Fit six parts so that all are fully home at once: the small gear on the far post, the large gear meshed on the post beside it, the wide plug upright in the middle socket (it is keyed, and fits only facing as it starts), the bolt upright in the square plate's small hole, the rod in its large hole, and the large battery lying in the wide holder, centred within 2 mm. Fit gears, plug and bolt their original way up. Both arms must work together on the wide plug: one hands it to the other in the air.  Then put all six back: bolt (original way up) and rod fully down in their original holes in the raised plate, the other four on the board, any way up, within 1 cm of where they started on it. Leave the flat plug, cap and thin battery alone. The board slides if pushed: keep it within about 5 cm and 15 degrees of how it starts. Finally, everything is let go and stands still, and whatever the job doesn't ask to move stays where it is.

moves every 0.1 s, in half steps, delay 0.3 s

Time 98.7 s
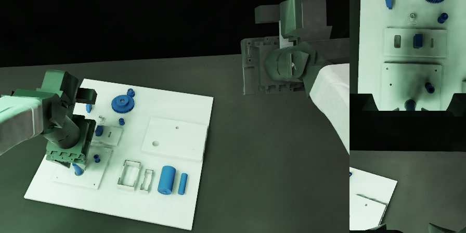C552 R548629370489570571599502514070 L448670348506594532599499486036

L569450469483502502500
L580476465478500505500
L574494466476498507500
L571506469475496509509
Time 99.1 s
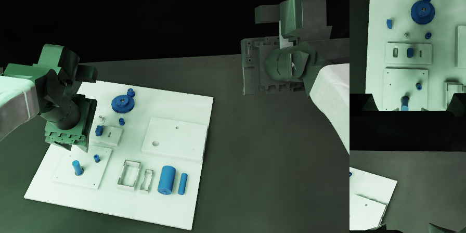C552 R548629370489570571599502514070 L453656350508593535599498484036

L572506472477494509509
L575502476480494508500
L579502479482494508504
L577504479482494508500
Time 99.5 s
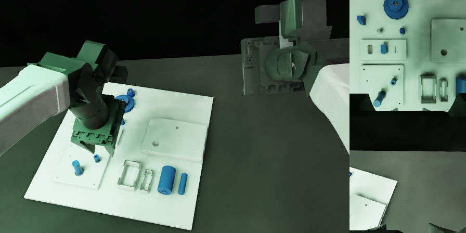C552 R548629370489570571599502514070 L467656346508596527598497482043

L575506478482494508500
L575510478482496508500
L569514479482496508500
L560514479484496507500
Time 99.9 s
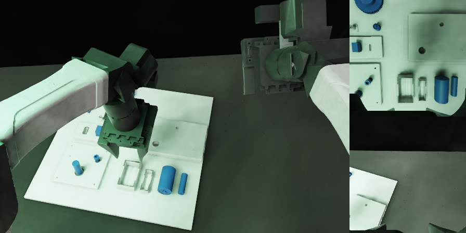C552 R548629370489570571599502514070 L482657344507598519598497481051

L541510483486496507500
L530512484488496506500
L525514489491498504500
L523518491491498504500
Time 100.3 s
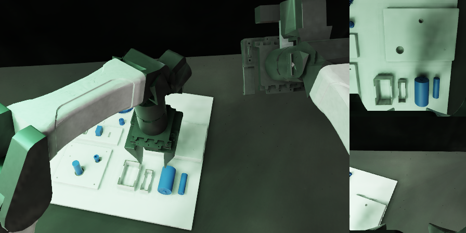C552 R548629370489570571599502514070 L493660342505599513598498482051

L522518493491500504500
L520514494493500503500
L515510495
L513510497
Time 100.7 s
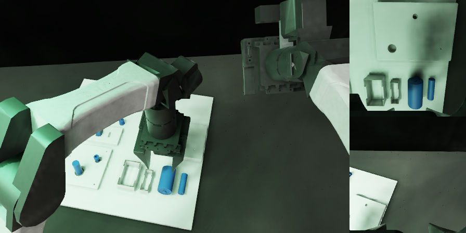C552 R548629370489570571599502514070 L497663341503599510599499483051

L513514499
L512520501
L512518501
L512516501
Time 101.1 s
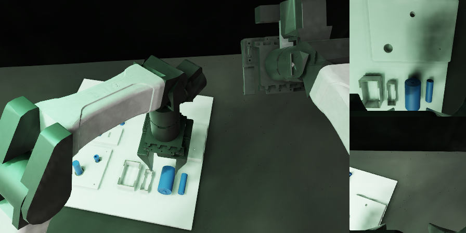C552 R548629370489570571599502514070 L498664341502600509599499484051

L511512498
L509512498
L509512498
L507512497
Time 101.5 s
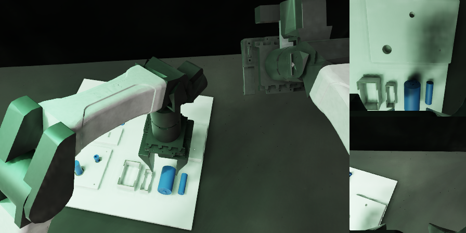C552 R548629370489570571599502514070 L498665341502600509599499484051

L507510497
L506502499
L506496501
L503494503
